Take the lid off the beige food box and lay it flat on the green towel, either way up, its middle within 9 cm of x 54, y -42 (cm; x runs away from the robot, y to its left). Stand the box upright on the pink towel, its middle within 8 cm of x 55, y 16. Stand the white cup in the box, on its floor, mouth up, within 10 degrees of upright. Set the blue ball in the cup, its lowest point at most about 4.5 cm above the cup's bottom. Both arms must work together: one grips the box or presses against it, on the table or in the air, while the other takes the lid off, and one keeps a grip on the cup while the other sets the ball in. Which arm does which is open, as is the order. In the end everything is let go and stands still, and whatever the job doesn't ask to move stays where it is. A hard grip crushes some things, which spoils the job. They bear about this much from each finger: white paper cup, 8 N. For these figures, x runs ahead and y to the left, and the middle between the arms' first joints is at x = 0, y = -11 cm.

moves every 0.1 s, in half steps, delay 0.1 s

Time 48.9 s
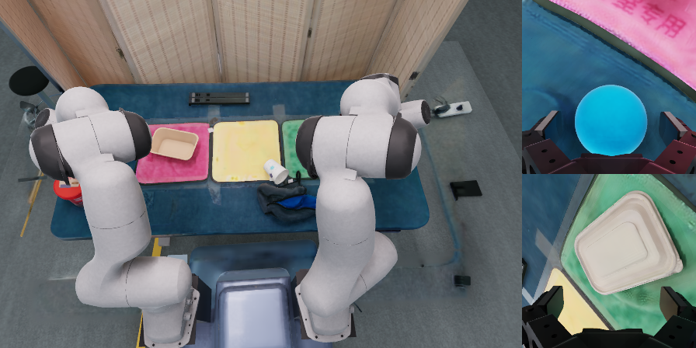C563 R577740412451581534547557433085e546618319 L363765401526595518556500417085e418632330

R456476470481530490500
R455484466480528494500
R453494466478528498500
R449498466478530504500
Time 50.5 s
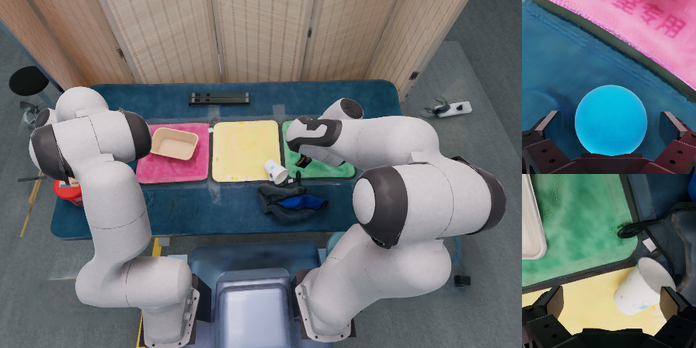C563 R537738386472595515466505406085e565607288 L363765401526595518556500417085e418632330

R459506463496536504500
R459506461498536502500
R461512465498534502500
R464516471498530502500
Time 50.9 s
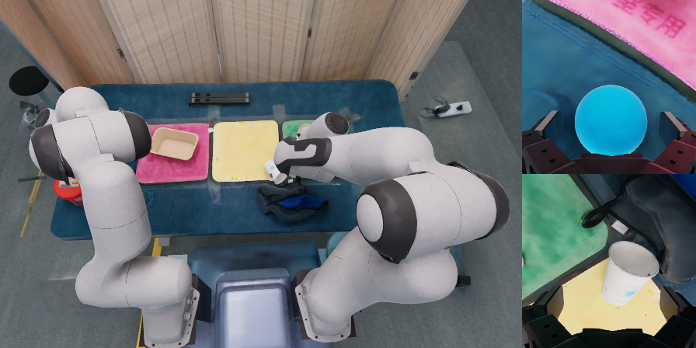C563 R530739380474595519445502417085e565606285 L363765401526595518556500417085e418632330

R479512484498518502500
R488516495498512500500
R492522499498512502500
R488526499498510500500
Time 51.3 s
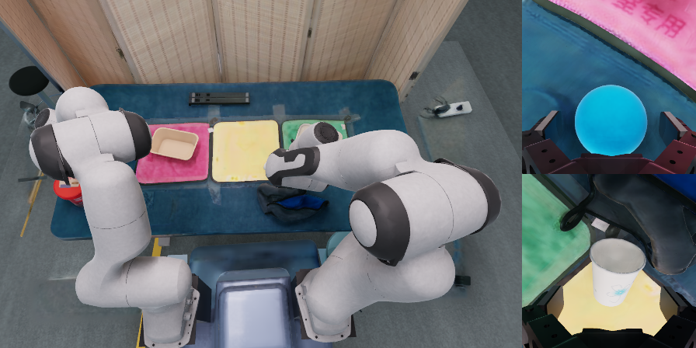C563 R525742377477595523432501427085e562606285 L363765401526595518556500417085e418632330

R490520501498508500500
R494512502498506502500
R496512502498504502500
R496516500498504500500
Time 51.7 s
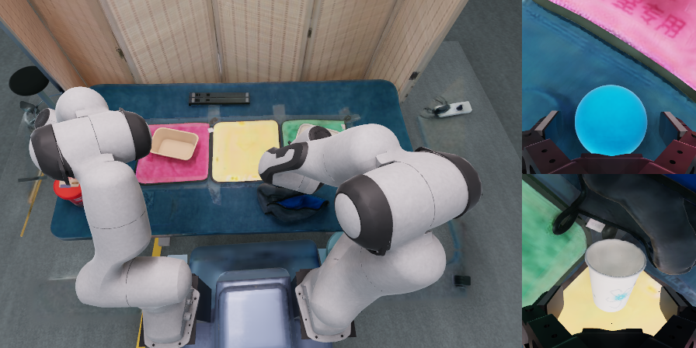C563 R523746377478595524428501431085e558607290 L363765401526595518556500417085e418632330

R494518502498504500500
R496512500
R498504500
hold
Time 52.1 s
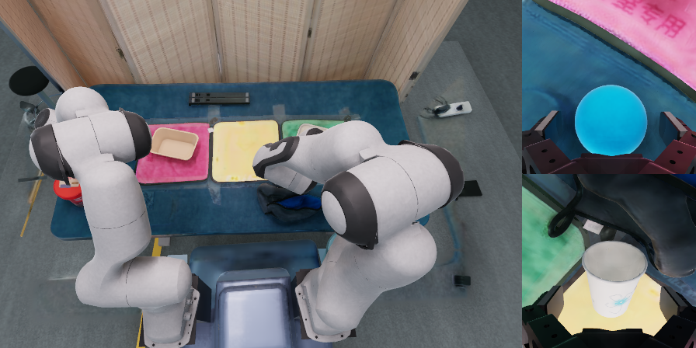C563 R522748378479595524426501432085e553607293 L363765401526595518556500417085e418632330

hold
R496502496
R496502496
hold
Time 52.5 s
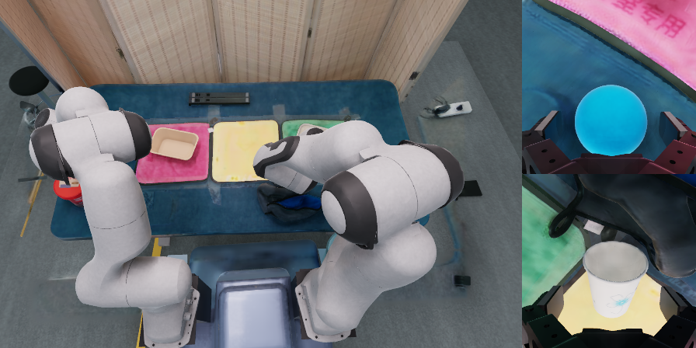C563 R523749377479595524426500432085e553607293 L363765401526595518556500417085e418632330

hold
hold
R498506502500502500500 L500500500500500502469
R496514504 L500500500500500502469
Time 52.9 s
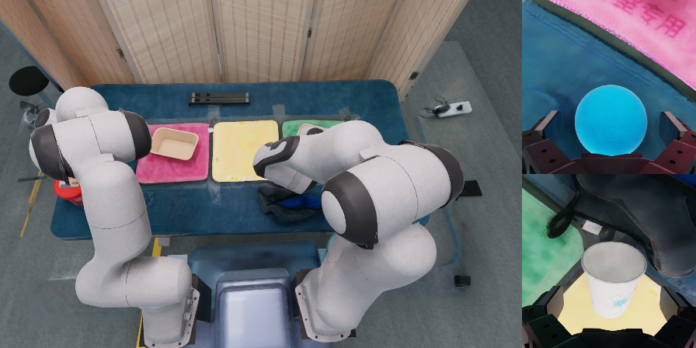C563 R522749377478595523426500433085e551607293 L363765401526595518555500417083e418632330

R493526507500504498500 L500500500500500502473
R489534509 L500500498500500500481
R489538511500504500500 L500496500500500500490
R491538511500506500500 L502492500
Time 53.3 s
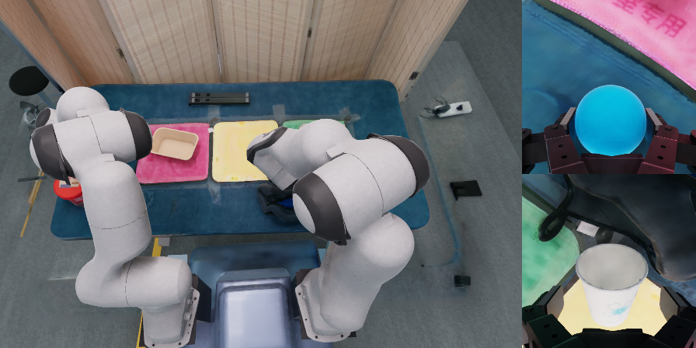C563 R521754378479595524425500434085e540609296 L363765401526595517556500417055e419632330

R493534511 L504476500
R491532509502502500500 L508462501
R493528507 L512448499
R500522506500502500500 L512448497
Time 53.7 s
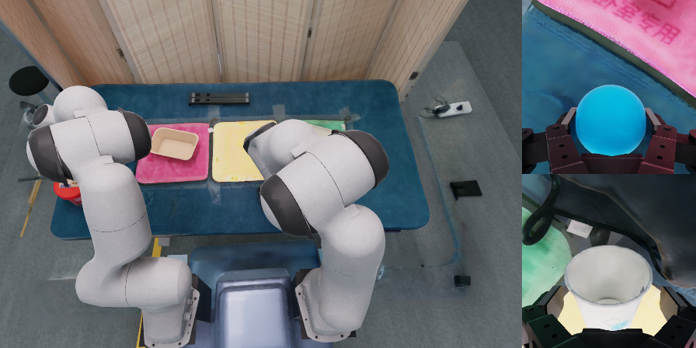C563 R519760380479595525423500436085e528614300 L364760401526595518555500417054e419629328

R500514504 L508464497
R500508502 L506472498
R500508502 L506476498
R502508502 L508472501
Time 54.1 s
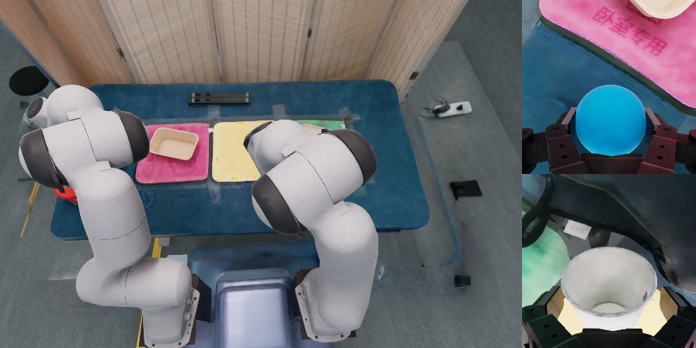C563 R518763381479595525423500437085e525616301 L365752401526595517555500417054e420625323

R502506502 L506476498
R502504500 L504484496
R502504500 L506486498
R500504500 L506484498
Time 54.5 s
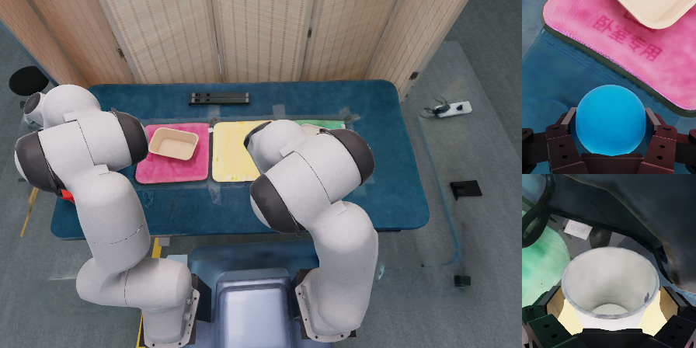C563 R518763381479595525423500437085e524616302 L366748401526595517556500417054e421623321

L504484498
L504484498
L504488500
L504494500
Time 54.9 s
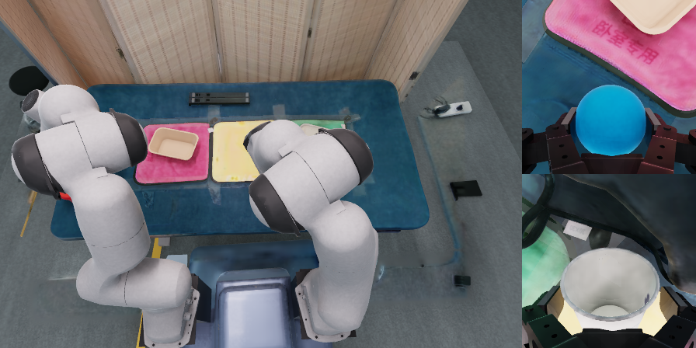C563 R518763381480595525422500437085e524616302 L367745401526595517556500417054e421622319

hold
hold
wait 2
R500500500500500500482
R500500500500500500482
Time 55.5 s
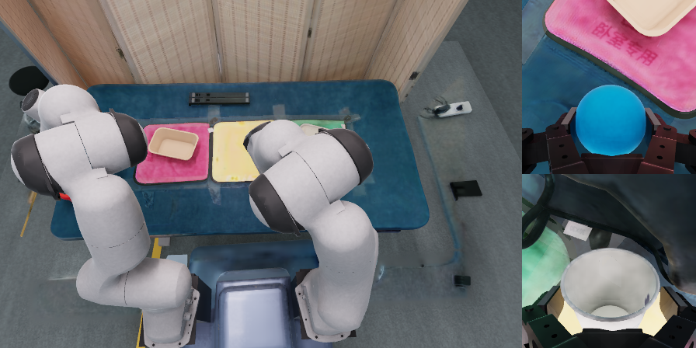C563 R518763381480595525422500437083e524616302 L367745401526595517555500417054e421621319

R500500500500500500485
R500500500500500500495
hold
hold
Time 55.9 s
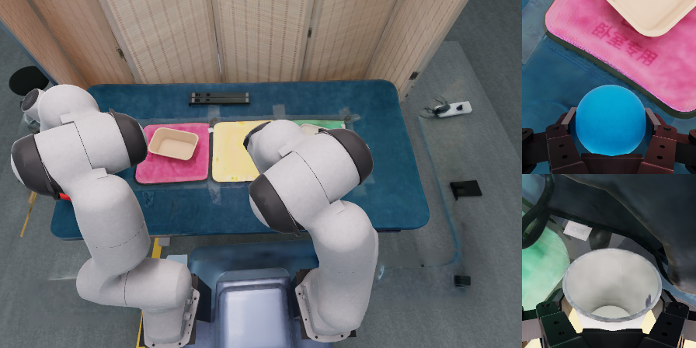C563 R518763381480595525422500437067e524616302 L367745401526595517555500417054e421621319

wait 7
R504502496
R507506493
R507506493
R507504493
R509480489494500496500
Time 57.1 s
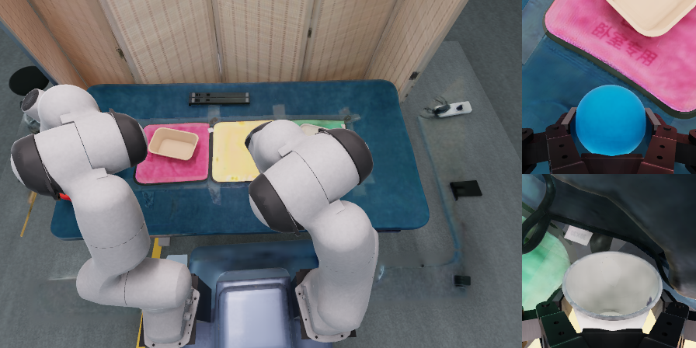C563 R519764380480595525422500437067e525616302 L367745401526595517555500417054e421621319

R511458483491500491500
R507436483489492489500
R506436480489484489500
R505456486489472487500e620472478
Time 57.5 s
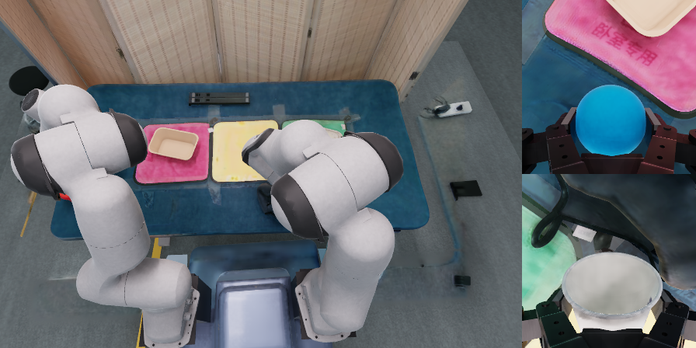C563 R521757379484597520424501435067e535611298 L367745401526595517555500417054e421621319

R495466490491462489500e599480486
R489474487493452489500e579486490
R493478493495452490500e555492492
R492484499495462492500
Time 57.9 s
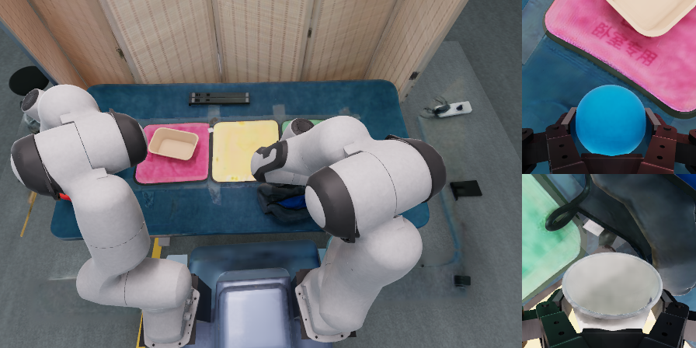C563 R520752378486598513440502420067e547608295 L367745401526595517555500417054e421621319

R488490501496464494500
R488490503497464492500
R494490502497464492500
R492488501496464494500
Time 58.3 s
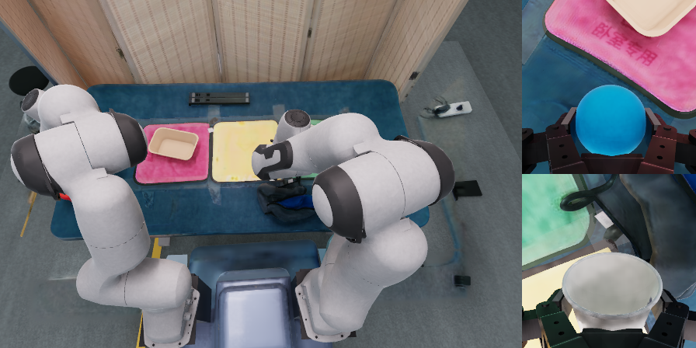C563 R518749378490599506468502405067e550608295 L367745401526595517555500417054e421621319

R492488501496464494500
R490488501496464494500
R490488503496464494500
R494492502498472494500
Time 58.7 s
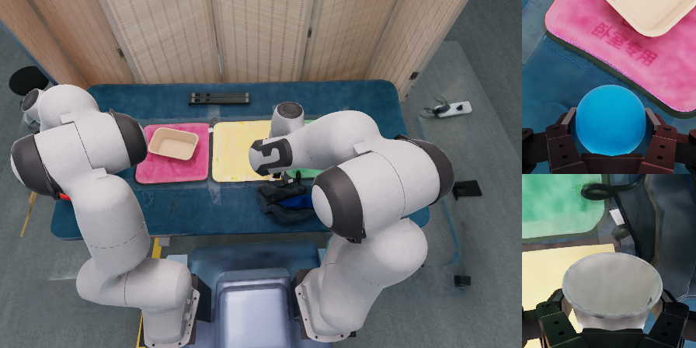C563 R517747378493600502492501400067e549608295 L367745401526595517555500417054e421621319

R496496500498480496500
R496498498500490498500
hold
hold
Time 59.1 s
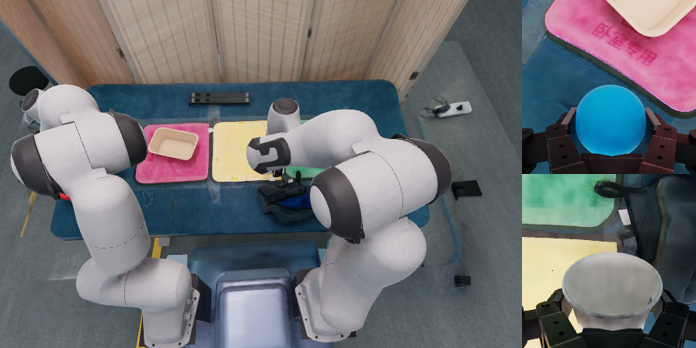C563 R516746379496600500508500400067e549608295 L367745401526595517555500417054e421621319

hold
hold
R494500502500496498500
R490498503502490496500
R481496509505480492500
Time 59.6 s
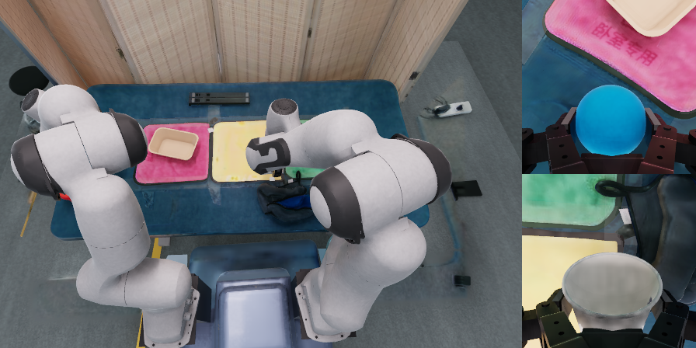C563 R515746379497600500510501401067e548608295 L367745401526595517555500417054e421621319

R475496510505472490500
R469494512505468488500
R469494514507466487500
R469492514507466489500
